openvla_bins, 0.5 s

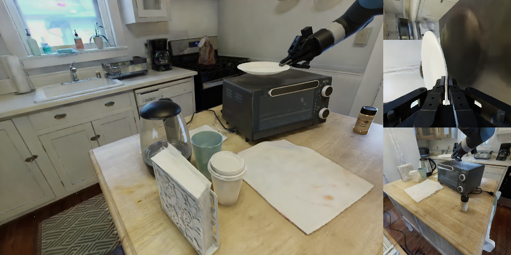R 335 -229 665, -85 52 9, 50 72 48, 4. Camera 400, -6 -88 -47

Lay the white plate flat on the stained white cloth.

136 136 101 128 129 127 1
